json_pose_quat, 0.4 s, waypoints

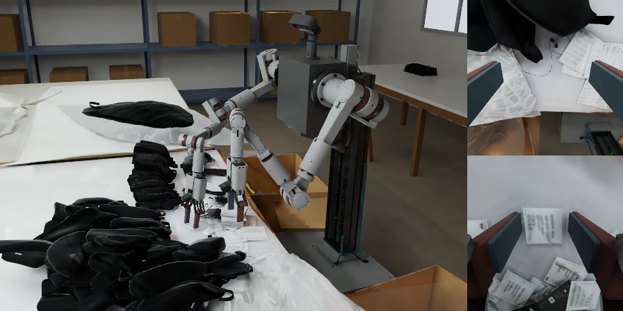R 546 107 18, 16 7 -98, 41 -91 0, 47. L 472 397 177, 2 -1 -100, -1 -100 1, 78. Camera 946 1676 884, -32 -88 -34, -94 34 0
{"right": {"position": [0.546, 0.107, 0.018], "rotation": [0.016, -0.975, -0.206, -0.086], "gripper": 0.047}, "left": {"position": [0.472, 0.397, 0.177], "rotation": [0.006, 1.000, -0.005, 0.011], "gripper": 0.078}}

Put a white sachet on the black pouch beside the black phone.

{"right": {"position": [0.546, 0.106, 0.013], "rotation": [0.017, -0.975, -0.206, -0.085], "gripper": 0.046}}
